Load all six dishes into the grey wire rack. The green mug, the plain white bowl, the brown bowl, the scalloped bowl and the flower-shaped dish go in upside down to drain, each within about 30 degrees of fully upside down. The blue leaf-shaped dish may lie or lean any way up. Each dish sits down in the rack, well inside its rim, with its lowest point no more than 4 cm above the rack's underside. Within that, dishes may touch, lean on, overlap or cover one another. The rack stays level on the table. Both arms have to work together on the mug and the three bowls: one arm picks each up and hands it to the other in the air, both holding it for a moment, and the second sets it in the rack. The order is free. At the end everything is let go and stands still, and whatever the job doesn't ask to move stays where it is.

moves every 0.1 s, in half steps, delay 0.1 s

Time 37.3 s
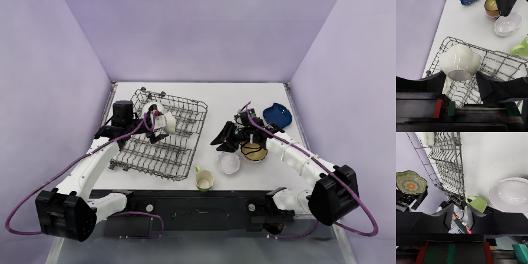C560 R519676337433570525564571471037 L467664353579545541524539411082

R513530499492500459500 L428552498481496540490
R517534496491500456500 L424558492477496543490
R513524499493498463500 L437548491480498535490
R515528499492498460500 L429550494479498539490
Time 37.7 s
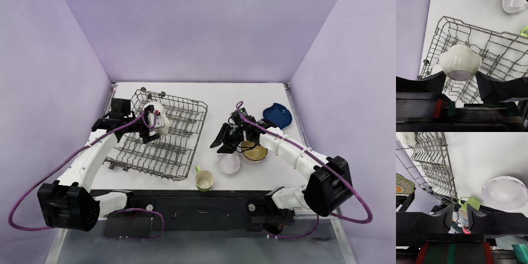C560 R519681336446582521576558469037 L457670355568561541521537410082

R520532497489498455500 L424554492477498543490
R518522498491498462500 L437544491480500535490
R519526495490496460500 L431550491477498538490
R524530492487498455500 L425554488475498542490
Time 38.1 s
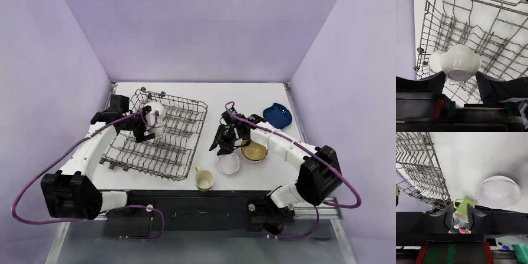C560 R519686335460590516585543469037 L447676356555574539518535408082

R521522495489498462500 L438544489478498534490
R519524495488496459500 L435552490477498538490
R524522494488498459500 L439552487477500538490
R523516496489498462500 L445548487478500534490
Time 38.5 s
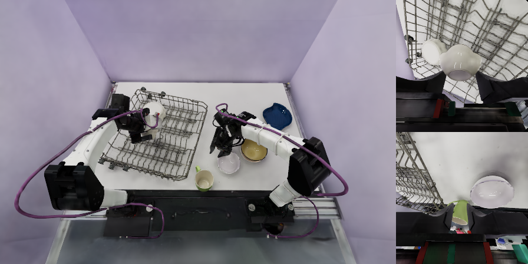C560 R521691335474596510591527469037 L439681357541584535515532406082

R521516495489498462500 L454550487478500536490
R524514494487498461500 L461544485478500534490
R521508495489498462500 L468542483476500534490
R520506497489500466500 L476538484479500528490
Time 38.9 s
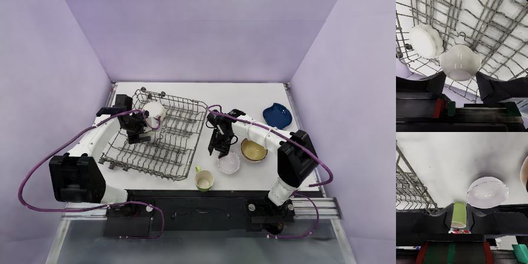C560 R521694334488599504595513471037 L432687357526591531512529405082

R522502493491500467500 L483532483479500526490
R523500496491502469500 L485526484481500527490
R521498495489502466500 L487526482479498526490
R521500495489502466500 L487526482479496528490
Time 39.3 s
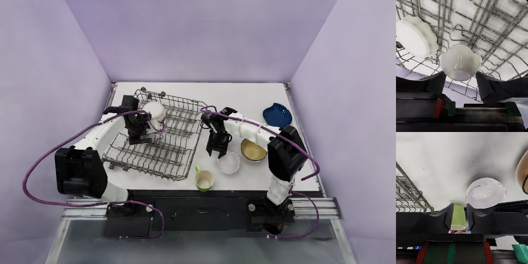C560 R521696335499600501596502473037 L430691357515595527509525404082

R522498493490502470500 L487520482481496521490
R523496491491502473500 L488518480481496521490
R523494491491502473500 L487516478481496521490
R519492495494502476500 L489514479481498516490
